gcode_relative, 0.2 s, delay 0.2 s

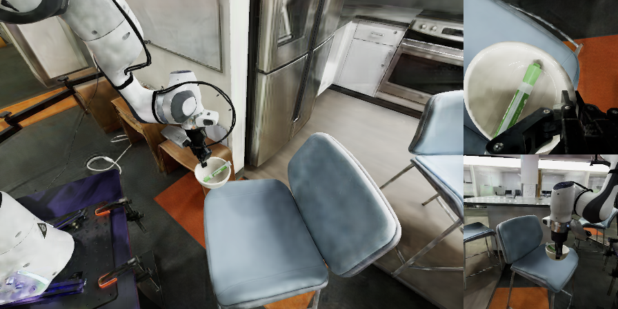R 496 165 217, 1 -22 -98, -26 94 -21, 7. Camera 349 -415 849, 30 64 -71, 90 -44 -2

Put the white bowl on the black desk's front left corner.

G91 G1 X-15.9 Y9.5 Z9.7 A0.0 B0.0 C0.0 S0.3
